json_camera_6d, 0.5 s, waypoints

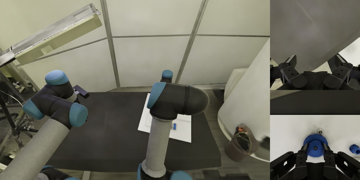R 238 84 1201, 2 69 72, 96 17 -20, 31. L -303 143 771, 4 67 74, 78 44 -44, 85. Camera 970, -2 -69 -72
{"right": {"position": [0.238, 0.084, 1.201], "rotation": [0.263, -0.702, 0.662, 0.964, 0.174, -0.199], "gripper": 0.031}, "left": {"position": [-0.303, 0.143, 0.771], "rotation": [0.623, -0.596, 0.507, 0.781, 0.440, -0.442], "gripper": 0.085}}

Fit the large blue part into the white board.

{"right": {"position": [0.238, 0.085, 1.202], "rotation": [0.263, -0.702, 0.661, 0.964, 0.174, -0.199], "gripper": 0.046}, "left": {"position": [-0.303, 0.143, 0.771], "rotation": [0.623, -0.596, 0.507, 0.781, 0.440, -0.442], "gripper": 0.085}}
